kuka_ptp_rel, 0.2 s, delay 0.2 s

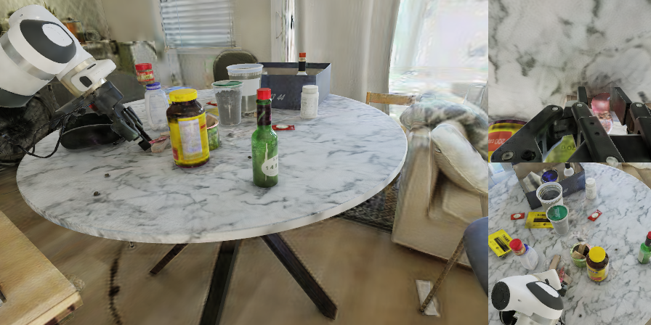R joints 65 40 -61 -157 -27 199 85, 456 -41 18, 37 -34 -87, 67 74 0, 33. Camera 85 -659 280, 70 56 -44, 61 -79 -5

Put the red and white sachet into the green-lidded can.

PTP_REL {A1 0.00, A2 0.00, A3 0.00, A4 0.00, A5 0.03, A6 0.07, A7 -0.03}
GRIP(0.0)
